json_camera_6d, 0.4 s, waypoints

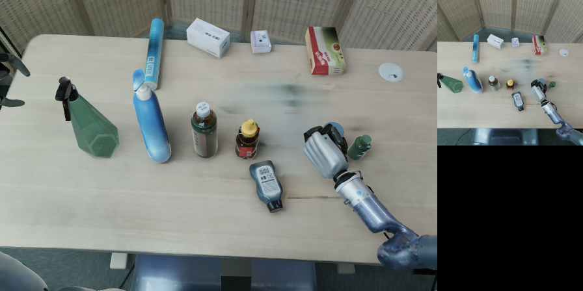R 281 -26 855, 37 -21 91, -85 -46 24, 49, tips -43 87 118, -60 129 133, -60 81 85, -71 68 75, -75 71 47. L -420 -123 730, 69 22 69, -4 -94 34, 60, tips -10 83 127, 3 135 140, 8 93 80, 28 73 79, 50 83 86. Camera 848, 0 -46 -89
{"right": {"position": [0.281, -0.026, 0.855], "rotation": [-0.369, 0.862, 0.349, -0.855, -0.462, 0.237], "gripper": 0.049, "thumb": [-0.043, 0.087, 0.118], "index": [-0.060, 0.129, 0.133], "middle": [-0.060, 0.081, 0.085], "ring": [-0.071, 0.068, 0.075], "little": [-0.075, 0.071, 0.047]}, "left": {"position": [-0.420, -0.123, 0.730], "rotation": [-0.723, 0.258, 0.641, -0.038, -0.941, 0.336], "gripper": 0.060, "thumb": [-0.010, 0.083, 0.127], "index": [0.003, 0.135, 0.140], "middle": [0.008, 0.093, 0.080], "ring": [0.028, 0.073, 0.079], "little": [0.050, 0.083, 0.086]}}

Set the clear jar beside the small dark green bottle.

{"right": {"position": [0.280, -0.023, 0.856], "rotation": [-0.367, 0.863, 0.348, -0.856, -0.460, 0.236], "gripper": 0.000, "thumb": [-0.043, 0.087, 0.118], "index": [-0.060, 0.129, 0.133], "middle": [-0.060, 0.081, 0.085], "ring": [-0.071, 0.068, 0.075], "little": [-0.075, 0.071, 0.047]}, "left": {"position": [-0.420, -0.123, 0.729], "rotation": [-0.722, 0.258, 0.642, -0.038, -0.941, 0.336], "gripper": 0.064, "thumb": [-0.010, 0.083, 0.127], "index": [0.003, 0.134, 0.140], "middle": [0.008, 0.093, 0.080], "ring": [0.028, 0.073, 0.079], "little": [0.050, 0.083, 0.086]}}
